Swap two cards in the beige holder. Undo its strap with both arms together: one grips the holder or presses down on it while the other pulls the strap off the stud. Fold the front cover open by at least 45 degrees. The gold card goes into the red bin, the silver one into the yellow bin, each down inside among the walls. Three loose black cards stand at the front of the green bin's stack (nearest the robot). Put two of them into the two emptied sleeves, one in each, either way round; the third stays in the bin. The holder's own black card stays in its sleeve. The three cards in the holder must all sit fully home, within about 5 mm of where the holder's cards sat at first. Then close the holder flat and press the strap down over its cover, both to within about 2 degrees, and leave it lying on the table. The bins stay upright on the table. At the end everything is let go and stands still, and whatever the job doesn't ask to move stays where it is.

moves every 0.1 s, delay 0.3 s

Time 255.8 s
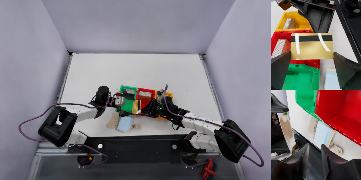C559 R509711340424549542555583503022 L499703342599514495493516402085

R494480504507499507493
R495485503505499505495
R495487502505499505495
R496489501504499504495
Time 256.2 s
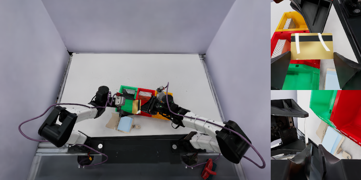C559 R507704342421541546550586509011 L499703342599514495493516402085

R497491501503499503500 L500502499
R498494500 L500502499
R498495500 L500502499
R498495500 L500502499
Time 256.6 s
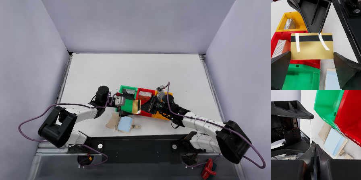C559 R506702343420537547547587512000 L499703342599514495493516402085

R499496500 L500502499
R499497500 L500502500
L500502500
L499502500
